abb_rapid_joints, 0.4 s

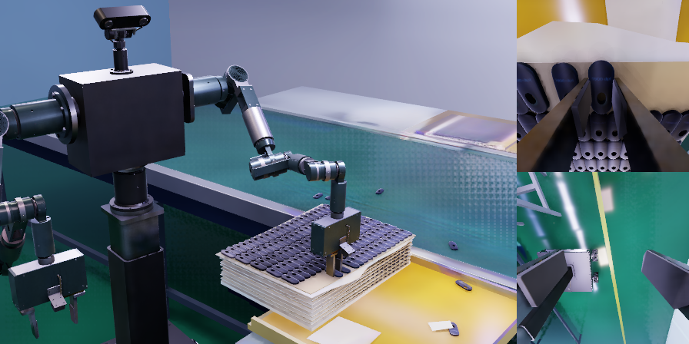R joints -70 73 101 -112 17 133 -4, 481 -424 140, 2 0 -100, -1 -100 0, 80. L joints -138 -100 114 -57 -12 104 -31, 671 265 117, 0 -1 -100, 8 -100 1, 20. Torso joints 112. Base. Camera 1659 -801 919, -73 59 -34, 63 78 0
T_ROB_R: MoveAbsJ [-69.9,72.9,100.6,-111.6,16.7,132.7,-3.8], vmax, fine, tool0;
T_ROB_R: g_MoveTo 80.0;
T_ROB_L: MoveAbsJ [-138.0,-100.0,113.9,-56.6,-12.0,104.1,-31.2], vmax, fine, tool0;
T_ROB_L: g_MoveTo 19.9;
Set_torso [112.0];
Set_base [0.0,0.0,0.0];

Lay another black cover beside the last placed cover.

T_ROB_L: MoveAbsJ [-137.9,-98.0,117.3,-57.4,-16.1,103.5,-32.9], vmax, fine, tool0;
T_ROB_L: g_MoveTo 0.0;
